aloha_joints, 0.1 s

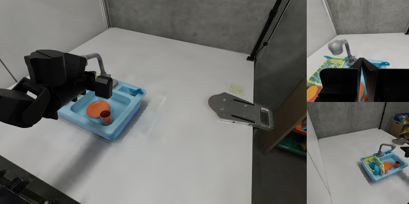R joints -6 112 55 39 -17 1, 528 -8 263, 94 19 -28, 17 -98 -10, 0. Camera 206 -359 576, 65 28 -71, 40 -91 1
[-0.113, 1.950, 0.968, 0.681, -0.302, 0.011, 0.00]

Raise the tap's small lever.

[-0.125, 1.957, 0.967, 0.691, -0.314, 0.008, 0.01]
